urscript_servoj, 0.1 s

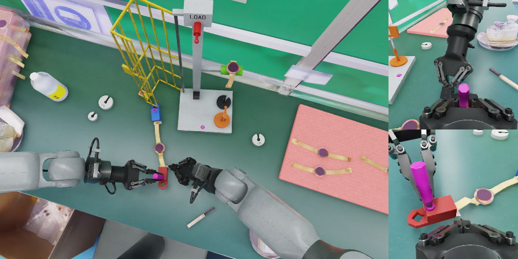R joints 9 37 -85 101 48 -7 -21, 368 -23 15, 4 68 -73, 100 -6 0, 0. L joints 7 -30 70 -115 -45 7 7, 321 -13 92, 22 -82 -53, -97 -25 0, 17. Camera 295 -137 997, 23 7 -97, 28 -96 0
servoj([0.1532, 0.6419, -1.4854, 1.7595, 0.8369, -0.1258, -0.3708]) # right
rq_move(255) # right
servoj([0.1294, -0.5282, 1.2166, -2.0068, -0.7794, 0.1185, 0.1180]) # left
rq_move(207) # left

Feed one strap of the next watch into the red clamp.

servoj([0.1511, 0.6406, -1.4835, 1.7583, 0.8358, -0.1213, -0.3734]) # right
servoj([0.1268, -0.5237, 1.2153, -2.0037, -0.7837, 0.1175, 0.1217]) # left
rq_move(255) # left
